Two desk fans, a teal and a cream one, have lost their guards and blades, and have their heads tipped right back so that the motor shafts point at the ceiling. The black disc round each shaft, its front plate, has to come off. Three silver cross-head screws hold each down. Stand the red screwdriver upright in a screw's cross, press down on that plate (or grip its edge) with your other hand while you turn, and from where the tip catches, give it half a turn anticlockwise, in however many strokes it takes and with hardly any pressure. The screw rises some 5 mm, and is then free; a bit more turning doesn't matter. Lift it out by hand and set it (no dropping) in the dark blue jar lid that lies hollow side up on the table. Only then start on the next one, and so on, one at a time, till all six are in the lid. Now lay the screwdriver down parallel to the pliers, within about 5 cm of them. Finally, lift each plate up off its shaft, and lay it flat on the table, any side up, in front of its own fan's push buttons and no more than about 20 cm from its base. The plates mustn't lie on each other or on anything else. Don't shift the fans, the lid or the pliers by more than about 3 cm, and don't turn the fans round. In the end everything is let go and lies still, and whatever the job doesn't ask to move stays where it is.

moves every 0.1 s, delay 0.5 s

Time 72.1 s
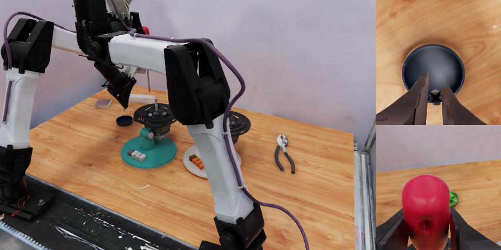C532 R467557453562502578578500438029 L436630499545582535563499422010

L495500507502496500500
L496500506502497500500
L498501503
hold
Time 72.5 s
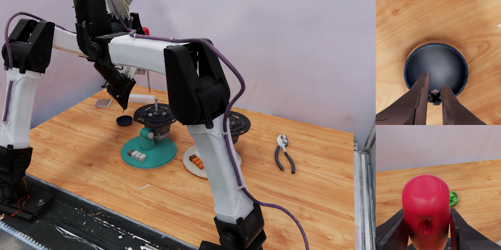C532 R467557453562502578578499438029 L436631499544583535563499423010

hold
hold
L501500498
L501499499
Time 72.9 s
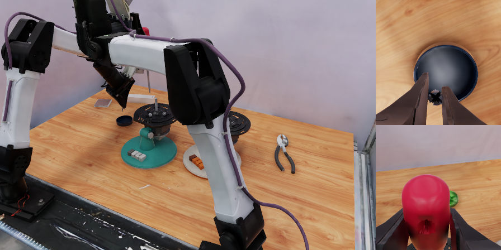C532 R467557453562502578578499438029 L434630501543582539567501425010

L501499499
L502499499
L502499499
L501499499
hold
R501511499500501500490 L500505500
R501523499 L500511500
R501531499500503501490 L500517500
R501528498502504503490 L500519501
R501521498504505505490 L501518502
R501524499505505505490 L501515503
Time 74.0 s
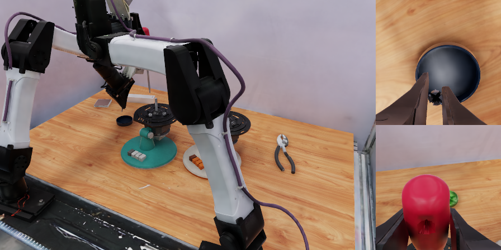C532 R467558453562502578578499438029 L434631501542582539567501426010

R500519499504504504490 L501511503
R499511500504503504490 L501508503
R499502500503502504490 L501505503501501500513
R500498499503502504490 L501503502500501500513
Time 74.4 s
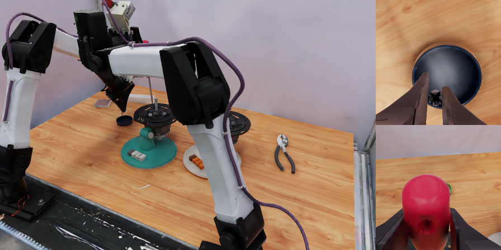C532 R467568453564503577577495436029 L434636500542583538567500426010

R500498499502501503490 L501501502500501500511
R500498499 L501499502
R500497499 L501490502
R500497500 L501481502
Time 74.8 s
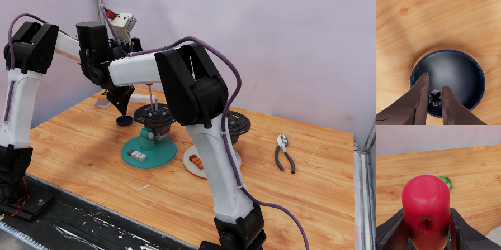C532 R467573453565502576576497435029 L434638500542582538567501426016

R499497500 L501466502
R499496500 L501452503
R499496500 L501452502
R499497500 L507455487503504494495
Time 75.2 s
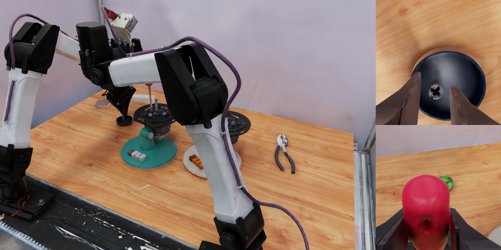C532 R467573452566503575575499434029 L434639500542582538567501426022

R500498500 L512460472505508489495
L514464468505509488500
L520461470508512484495
L528459473510514482495
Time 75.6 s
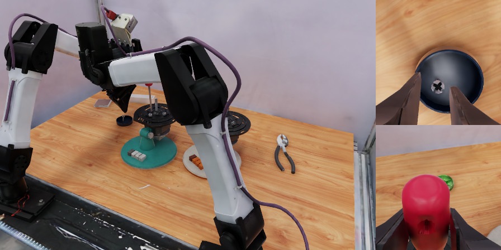C532 R467573452566503575575499434029 L434632502542582538567500426022

L526467475509513483500
L528465472510514482500
L530461473512515481500
L526465475510514483500
